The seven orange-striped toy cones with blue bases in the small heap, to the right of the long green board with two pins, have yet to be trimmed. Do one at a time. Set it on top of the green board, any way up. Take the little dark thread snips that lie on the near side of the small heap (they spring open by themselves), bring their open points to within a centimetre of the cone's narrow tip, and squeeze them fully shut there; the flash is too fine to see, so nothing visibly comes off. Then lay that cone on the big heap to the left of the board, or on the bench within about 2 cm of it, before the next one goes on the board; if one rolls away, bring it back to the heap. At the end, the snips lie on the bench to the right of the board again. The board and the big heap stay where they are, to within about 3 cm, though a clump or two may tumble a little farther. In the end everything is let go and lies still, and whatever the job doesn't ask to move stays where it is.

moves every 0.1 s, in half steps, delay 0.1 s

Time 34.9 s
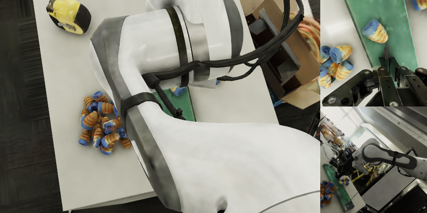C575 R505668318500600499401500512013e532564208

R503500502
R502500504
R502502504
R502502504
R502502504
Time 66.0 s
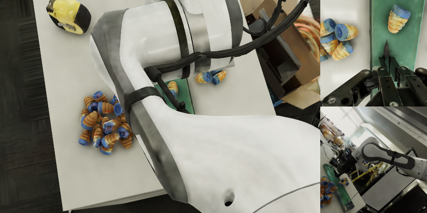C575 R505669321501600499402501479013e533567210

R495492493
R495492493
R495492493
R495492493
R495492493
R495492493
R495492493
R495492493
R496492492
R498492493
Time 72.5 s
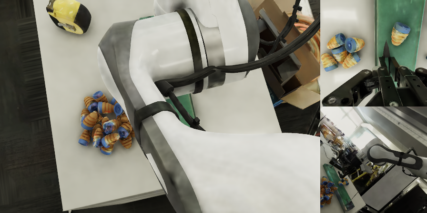C575 R511663314501600500402501481013e536557203

R623494350
R598528369
R573552392
R535552430
R509544463500494503490
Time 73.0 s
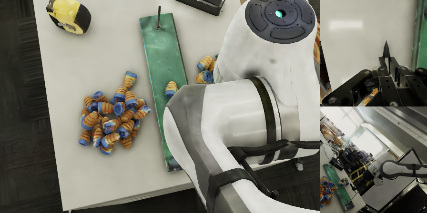C575 R533669292502600499402501482013e544543191

R494526488502494504490
R491514505502494504490
R490506513502494504490
R490504515500494503490
R491504518
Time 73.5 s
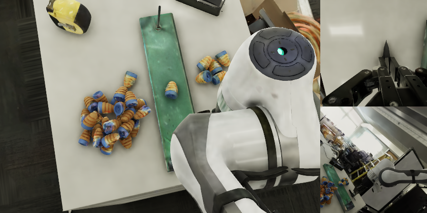C575 R533674288501600499402501482013e544542190

R491504518
R491502518
R491502518
R492502519
R492502519
R491502518
R491502518
R491502518
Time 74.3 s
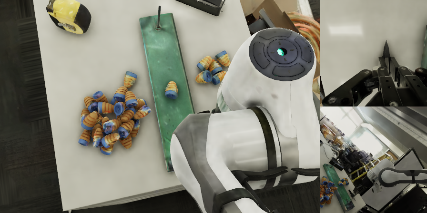C575 R533674288501600499402501480013e544542191

R493502515
R493502509
R495502503
R497502498
R499502494
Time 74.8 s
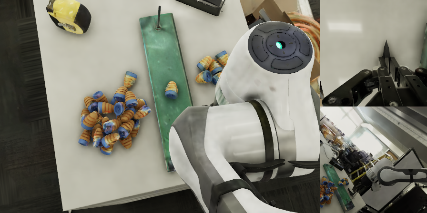C575 R532674291500600500402500479013e544544192

R501502493
R501502493
R501498496
R500496500
R500494500498502499527
R500494500500502500527
R500480500500502500525
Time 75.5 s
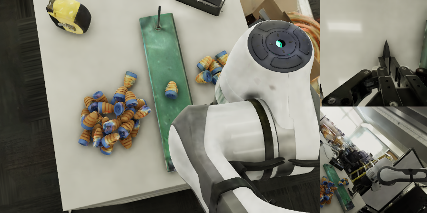C575 R532674291500600500402500479019e544544192

R500464500500502500516
R479432511500512500507
R455404521498522499500
R415402537500538497509
R382410549500552497509
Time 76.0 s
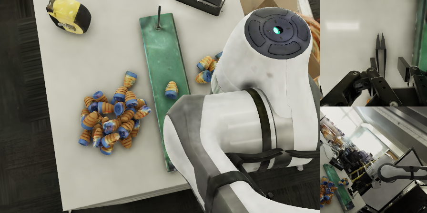C575 R527667295499600499401499486040e542544193

R374438550500552497509
R381468551500550497500
R423498543500536497500
R457516535500524497500
R489522524501514496500
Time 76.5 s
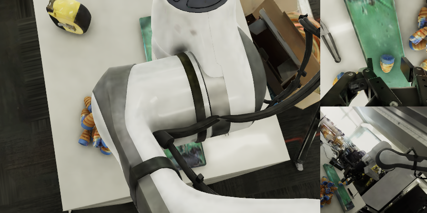C575 R505662301498600499400498510049e536547195

R505518517501510496500
R509514512501508496500
R507512511504506495500
R505508509504506495500
R505506509505506497500
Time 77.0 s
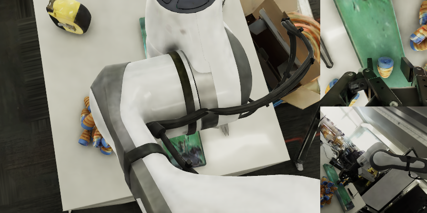C575 R505667302498600497401499511049e535551198

R506500512505506497500
R506496512505506497500
R506492512505506497500
R506492512505506497500
R507492511505506497500
R505492509505506497500
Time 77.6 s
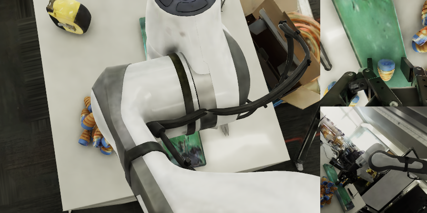C575 R505669302499600497401499512049e534552199

R504492508505504497500
R501492506
R500492503
R503494500
R504494498
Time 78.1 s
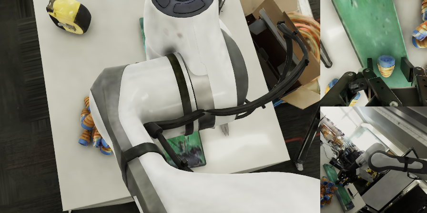C575 R505669303500600499401500514049e534552199

R504496498
R502496497
R502496497
R502496497
R502496497
R502498497
R502498494
R502500494
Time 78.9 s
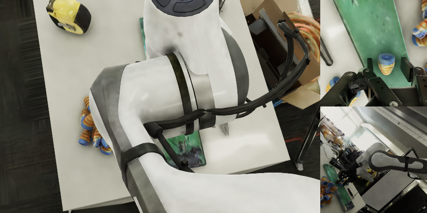C575 R506668304500600500401500514049e533552199

R502500494
R502502494
R502502494
R501500496
hold
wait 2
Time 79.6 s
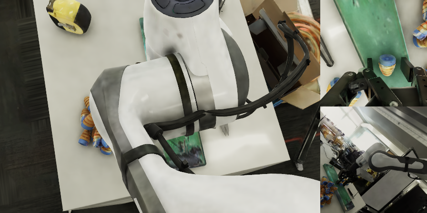C575 R506668303500600500401500514049e534552199

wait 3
R500502500500500500460
R500504500500500500460
R500504500500500500460
R499502502500500500470
R499488502500500500479
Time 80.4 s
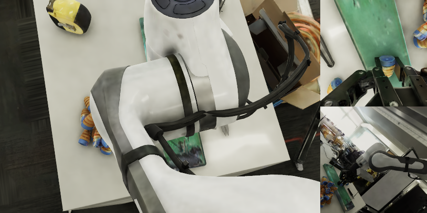C575 R506668303500600499401500514025e534551198

R498472503500500500480
R492434501502510501480
R487398497503518500490
R457374484507550498490
R427362473512576494490
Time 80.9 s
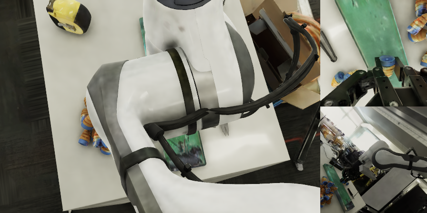C575 R505660304500600502402500520025e533548196

R391386457515594491490
R411430461510574490490
R401458455510580490490
R399486456510586487490
R425498469507572488490
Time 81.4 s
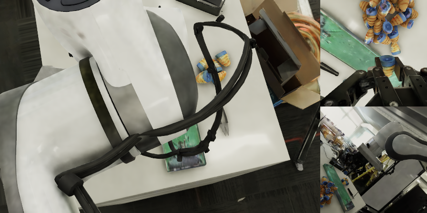C575 R487642297506599508423499564025e527542186

R402500466508578486490
R387514469508590483490
R365530470508606481490
R365572477506608477490
R373610486504608475490
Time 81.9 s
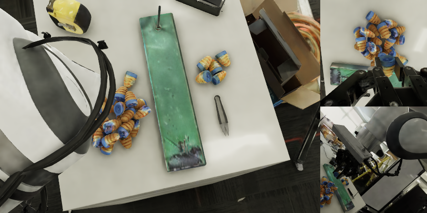C575 R466643285520598504477501597025e515547185

R409634505503580480490
R438642517500554487490
R464616523499530494490
R477582520498516499490
R485556516499508502490
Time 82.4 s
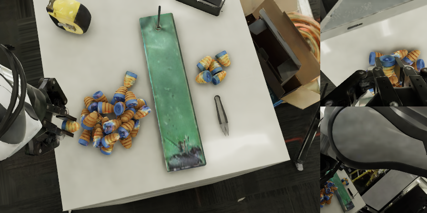C575 R458665284531595497512500599025e502562192

R486542512
R489538511
R491540511
R488538509
R485534506
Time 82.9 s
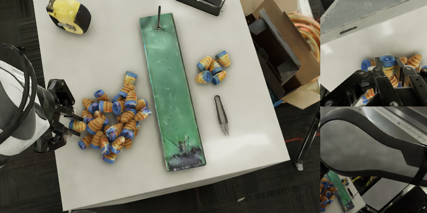C575 R459669285532595496514500599025e501566194

R482530504
R482530504
R482530504
R482530504
R482530504
R482530504
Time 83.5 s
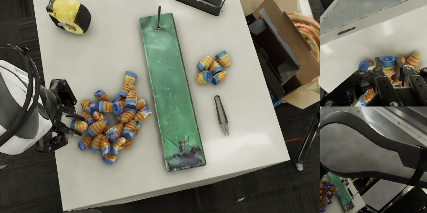C575 R459670285531595496514500599025e501566194

R486526504
R488520506
R489510504
R489504504
R489504504
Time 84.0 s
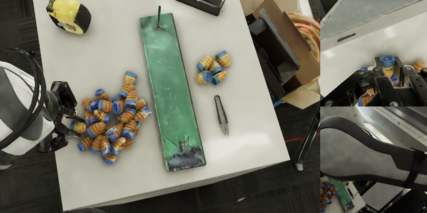C575 R458673285530595495515500599025e501567195

R489504504
R489504504
R489504504
R495500503
R500496500
R500494500500498500514
R500494500500498500513
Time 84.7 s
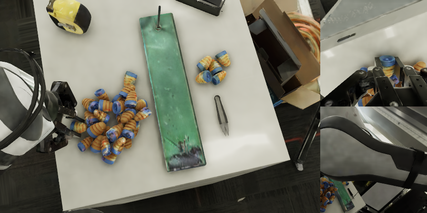C575 R458673285530595495515500599025e501567194

R489478501500498500513
R479462501500498500505
R488416506499494502500
R502378507499492502500
R544352515496480505513
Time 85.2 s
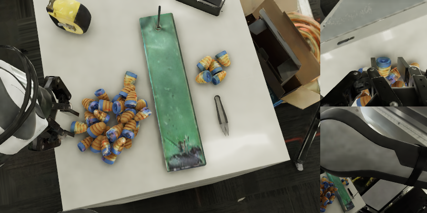C575 R455668287528596498513498599038e502565194

R581336523497470508513
R623354531494462511511
R656380534493456512500
R675416536493452512500
R675444539493450515500
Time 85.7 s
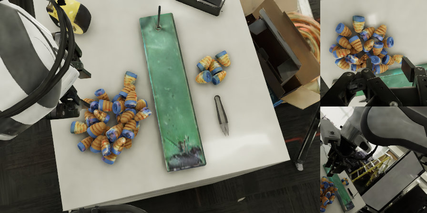C575 R474644299521598503492498600052e512556193

R670468537493450515500
R662480536492450517500
R655490536492450517500
R650496539491448518500
R645510543489448517500
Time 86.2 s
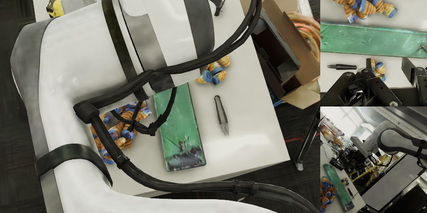C575 R504642311512599505466500594052e526550195

R642522546489448517500
R626556551490452515500
R611584557492454514500
R571608546494466511500
R536618536497476508500
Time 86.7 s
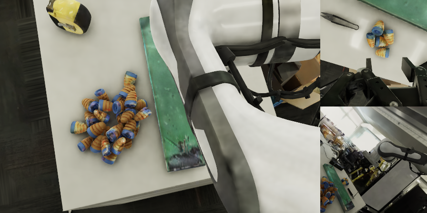C575 R532650319503600501441501581052e537555202

R504596521499486504500
R487566513500490503500
R484526508500492503500
R488498506500494503500
R492484504
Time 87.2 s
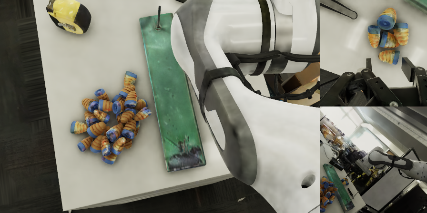C575 R536669322501600500436501577052e539564209

R493480502
R493484499
R494486498
R495488496
R499490494
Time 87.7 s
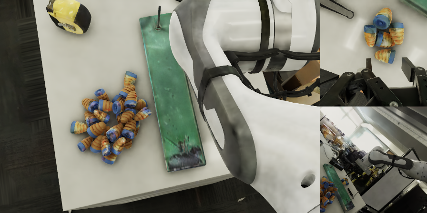C575 R534667324500600501435499576052e540564209

R502492491
R503494490
R503494490
R502496491
R502496494
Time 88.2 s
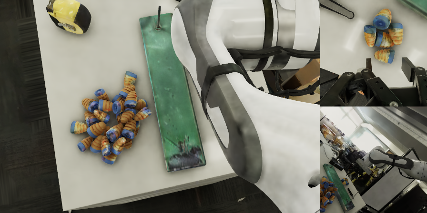C575 R535667323499600500435499576052e540564209

R501498496
R502500497
R502502497
R502502497
hold
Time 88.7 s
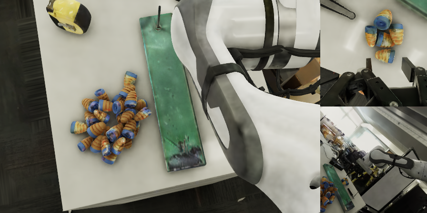C575 R535666323500600500434500576052e540563208

hold
hold
hold
hold
hold
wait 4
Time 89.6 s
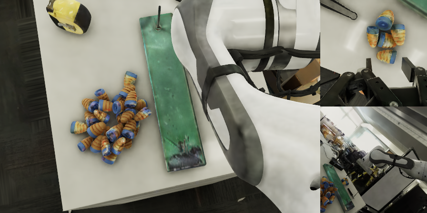C575 R535666322500600500434500575052e540563208

hold
R496516505500512500500
R494530508500522500500
R494544508500520500500
R496556512500512500500
R496550515503506500500
R498540516
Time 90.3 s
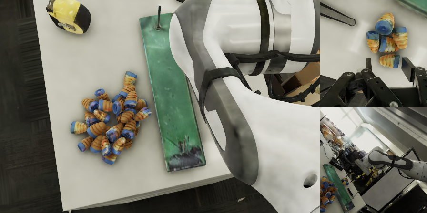C575 R534670321500600498440502580052e540564209

R498526516
R498516516
R499512514
R499512514
R499512514503502500460
